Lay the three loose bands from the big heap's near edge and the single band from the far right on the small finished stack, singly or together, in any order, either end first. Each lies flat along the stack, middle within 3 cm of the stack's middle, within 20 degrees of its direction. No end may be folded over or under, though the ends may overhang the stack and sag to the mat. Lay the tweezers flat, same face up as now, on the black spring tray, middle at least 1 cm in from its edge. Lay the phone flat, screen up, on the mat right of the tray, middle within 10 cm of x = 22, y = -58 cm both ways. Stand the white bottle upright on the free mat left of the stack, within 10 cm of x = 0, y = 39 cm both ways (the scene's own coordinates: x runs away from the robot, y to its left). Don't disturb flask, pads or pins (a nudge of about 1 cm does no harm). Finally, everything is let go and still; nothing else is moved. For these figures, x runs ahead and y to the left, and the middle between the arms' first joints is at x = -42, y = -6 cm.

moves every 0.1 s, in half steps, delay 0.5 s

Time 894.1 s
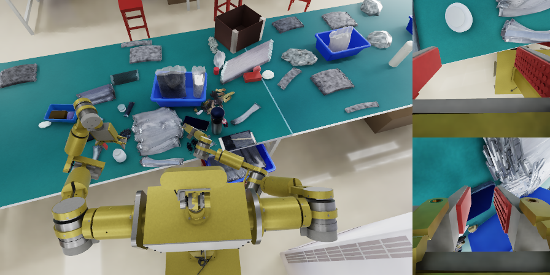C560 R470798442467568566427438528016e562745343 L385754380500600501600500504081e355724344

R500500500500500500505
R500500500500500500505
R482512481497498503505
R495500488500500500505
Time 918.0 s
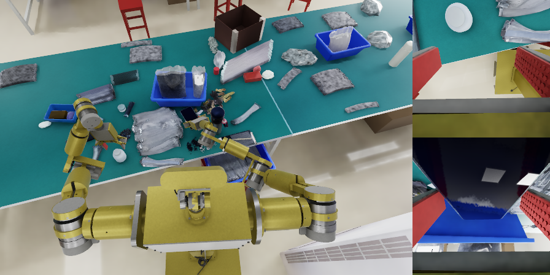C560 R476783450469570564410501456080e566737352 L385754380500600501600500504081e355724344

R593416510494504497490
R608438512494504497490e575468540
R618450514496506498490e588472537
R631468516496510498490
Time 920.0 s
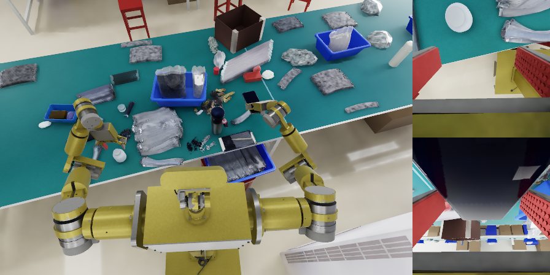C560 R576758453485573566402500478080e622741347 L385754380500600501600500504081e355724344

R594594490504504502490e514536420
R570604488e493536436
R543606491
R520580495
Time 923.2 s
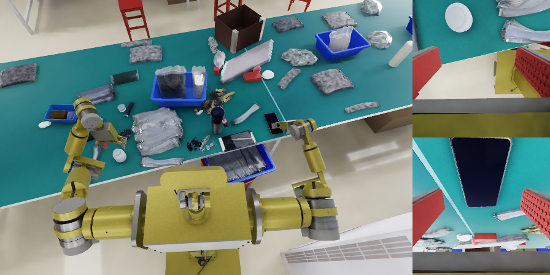C560 R614783439491584553401501483081e635750328 L385754380500600501600500504081e355724344

hold
hold
hold
hold
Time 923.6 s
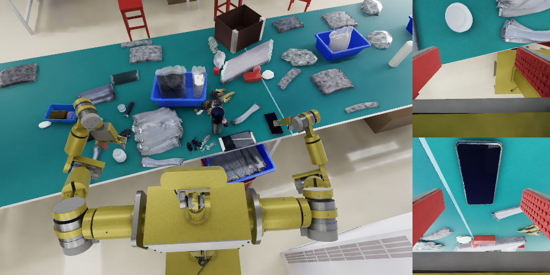C560 R614777437492586550401501483081e635746334 L385754380500600501600500504081e355724344

hold
hold
hold
hold
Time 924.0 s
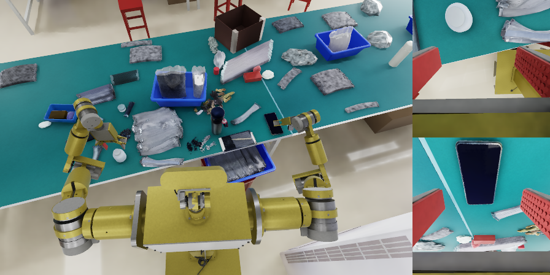C560 R614777437492586550401501483081e635746334 L385754380500600501600500504081e355724344

hold
hold
hold
hold
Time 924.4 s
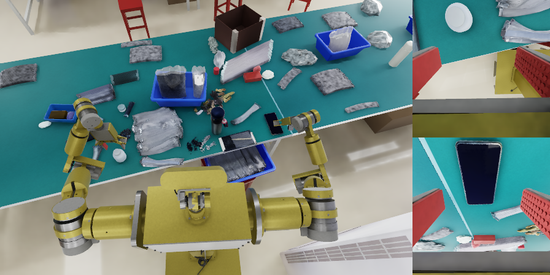C560 R614777437492586550401501483081e635746334 L385754380500600501600500504081e355724344

done
